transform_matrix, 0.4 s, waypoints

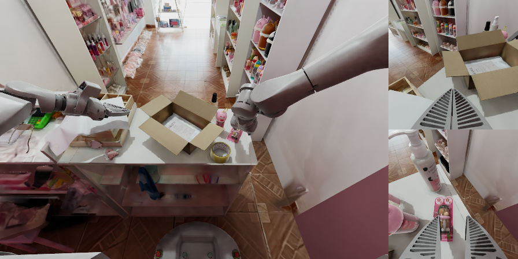R 577 -210 58, 44 -24 -87, -48 -87 0, 58. L 617 342 138, 54 -56 -63, -76 -65 -7, 0. Base. Head 0 47. Camera 61 27 624, 68 0 -74, 1 -100 0
right matrix: 0.758 -0.485 0.437 0.577 -0.419 -0.875 -0.243 -0.210 0.500 0.001 -0.866 0.058; gripper: 0.058
left matrix: 0.369 -0.758 0.538 0.617 -0.510 -0.649 -0.565 0.342 0.777 -0.066 -0.626 0.138; gripper: 0.000
base: 0.000 0.000 0.000
head: 0.000 0.828

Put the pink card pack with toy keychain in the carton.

right matrix: 0.758 -0.487 0.434 0.604 -0.419 -0.874 -0.248 -0.197 0.500 0.006 -0.866 0.052; gripper: 0.059
base: 0.000 0.000 -0.001
head: 0.000 0.825
